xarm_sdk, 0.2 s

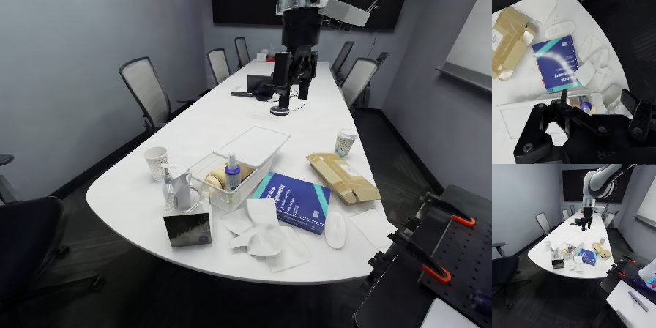R 501 138 382, -9 2 -100, -22 98 4, 87. Camera 209 520 537, 63 -53 -57, -63 -78 3
arm.set_servo_cartesian([501.2, 138.3, 382.0, 177.4, -4.9, -167.2])
arm.set_gripper_position(845)

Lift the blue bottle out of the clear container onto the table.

arm.set_servo_cartesian([567.9, 163.2, 331.3, 178.5, 1.0, -166.1])
